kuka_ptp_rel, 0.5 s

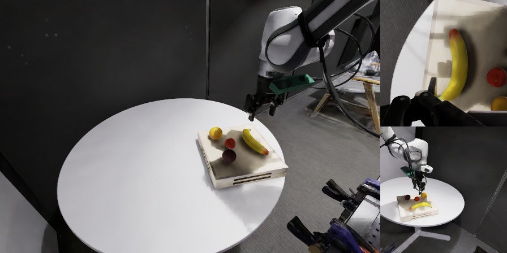R joints -1 13 -1 -128 0 141 14, 547 -20 206, 0 0 -100, 27 96 0, 88. Camera 220 526 585, 68 -46 -57, -59 -81 -4

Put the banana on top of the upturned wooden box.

PTP_REL {A1 0.02, A2 0.09, A3 0.02, A4 0.09, A5 -0.01, A6 0.01, A7 0.04}
GRIP(88.1)
